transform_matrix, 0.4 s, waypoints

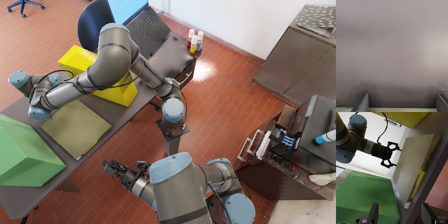R -393 176 101, -45 88 -14, 36 4 -93, 61. L -578 644 5, -2 5 -100, 91 41 0, 88. Camera -232 -96 881, 23 41 -88, 87 -49 0
right matrix: 0.816 0.365 -0.449 -0.393 0.469 0.037 0.883 0.176 0.339 -0.930 -0.140 0.101; gripper: 0.061
left matrix: -0.412 0.911 -0.020 -0.578 0.909 0.413 0.052 0.644 0.056 0.004 -0.998 0.005; gripper: 0.088

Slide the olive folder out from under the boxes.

right matrix: 0.919 0.087 -0.384 -0.407 0.385 0.000 0.923 0.204 0.081 -0.996 -0.033 0.025
left matrix: -0.431 0.902 -0.027 -0.559 0.900 0.432 0.052 0.600 0.059 -0.002 -0.998 0.007
